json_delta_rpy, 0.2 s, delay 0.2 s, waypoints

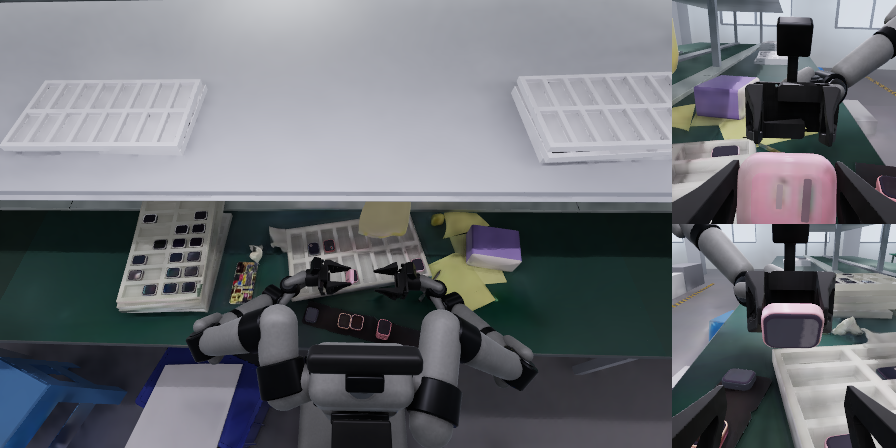R 337 -73 144, 0 100 7, 100 0 0, 62. L 343 23 163, 1 -99 10, -100 -1 1, 49. Camera -109 26 1220, 52 3 -85, 2 -100 -3

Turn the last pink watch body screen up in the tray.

{"right": {"position": {"x": -4.4, "y": 11.1, "z": 4.4}, "rotation": {"roll": 6.6, "pitch": 0.3, "yaw": -0.4}, "grip": 0.71}, "left": {"position": {"x": -11.2, "y": -19.4, "z": 12.3}, "rotation": {"roll": -5.1, "pitch": -0.2, "yaw": -0.9}, "grip": 0.07}}
